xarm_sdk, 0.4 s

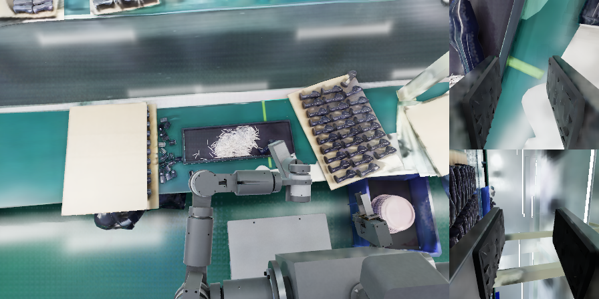R 244 -209 107, 95 21 25, -25 0 97, 31. L 406 69 69, 29 0 -96, -90 -34 -28, 28. Camera 168 293 1139, 27 -2 -96, -8 -100 0
right.set_servo_cartesian([243.9, -208.9, 107.1, 75.7, 3.0, 101.8])
right.set_gripper_position(304)
left.set_servo_cartesian([405.8, 69.1, 68.7, -163.8, -5.5, -70.9])
left.set_gripper_position(279)

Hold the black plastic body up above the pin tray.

right.set_servo_cartesian([244.0, -209.0, 107.3, 75.7, 3.0, 101.8])
right.set_gripper_position(289)
left.set_servo_cartesian([442.2, 256.7, 58.8, -164.5, -3.1, -30.5])
left.set_gripper_position(273)
